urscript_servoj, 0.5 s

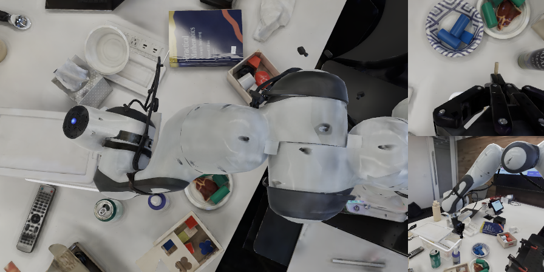R joints 26 43 -12 -99 11 124 -8, 560 158 168, -30 -7 -95, -27 96 1, 3. Camera 355 257 1264, 7 -19 -98, -93 -38 0
servoj([0.4624, 0.7505, -0.2177, -1.7271, 0.1843, 2.1560, -0.1357])
rq_move(246)

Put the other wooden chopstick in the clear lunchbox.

servoj([0.4202, 1.0016, -0.2101, -1.3142, 0.1965, 1.9702, -0.0910])
rq_move(255)
